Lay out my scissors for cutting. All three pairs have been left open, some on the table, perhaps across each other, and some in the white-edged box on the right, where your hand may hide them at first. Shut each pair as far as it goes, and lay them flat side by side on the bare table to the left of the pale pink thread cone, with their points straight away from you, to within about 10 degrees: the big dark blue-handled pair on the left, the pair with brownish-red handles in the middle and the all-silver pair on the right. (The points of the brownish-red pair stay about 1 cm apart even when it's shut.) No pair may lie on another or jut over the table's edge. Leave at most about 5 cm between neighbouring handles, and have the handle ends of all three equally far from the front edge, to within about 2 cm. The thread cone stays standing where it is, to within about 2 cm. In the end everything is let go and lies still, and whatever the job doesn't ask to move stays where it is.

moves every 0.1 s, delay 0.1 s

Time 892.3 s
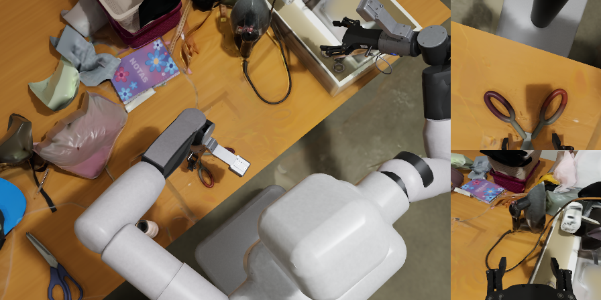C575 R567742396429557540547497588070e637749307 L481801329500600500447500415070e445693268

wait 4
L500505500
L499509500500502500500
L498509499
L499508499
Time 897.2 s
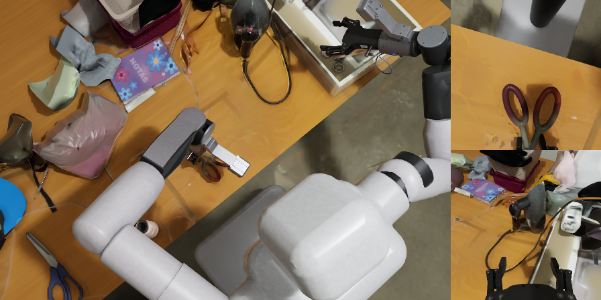C575 R567742396429557540547497588070e637749307 L481798328500600500445500416027e444691266

L485485488
L482482485
L479480484500501500490
L479480483e492479478
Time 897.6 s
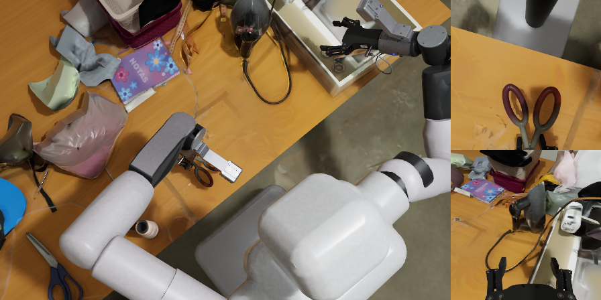C575 R567742396429557540547497588070e637749307 L474792322500600500445500417027e440686259

L478480483500501501490e493478477
L478480483
L478481483500501500490
L478481482
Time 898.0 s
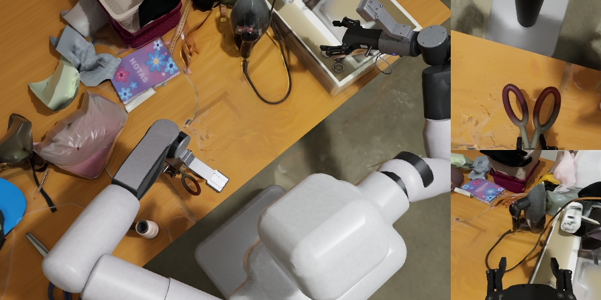C575 R567742396429557540547497588070e637749307 L466784315500600499443500418027e437680249

L477481482501501500490
L478482482
L478482482500501501490e497487473
L478483482e498488474
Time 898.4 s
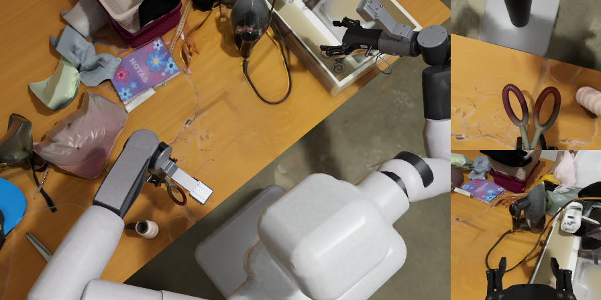C575 R567742396429557540547497588070e637749307 L457777308500600500442500419027e434676238

L477483482500501500490
L476484481
L476485482501501500490
L477486481
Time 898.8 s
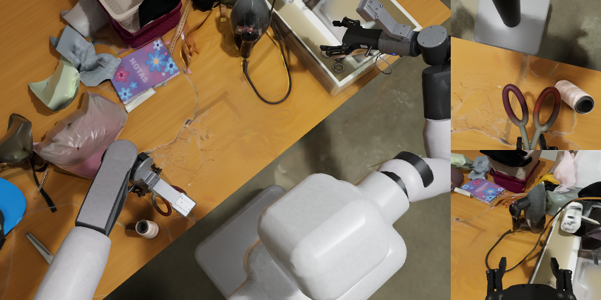C575 R567742396429557540547497588070e637749307 L448771300500600499440500420027e433674227

L476487481
L476488481500501501490
L475490480
L475491480
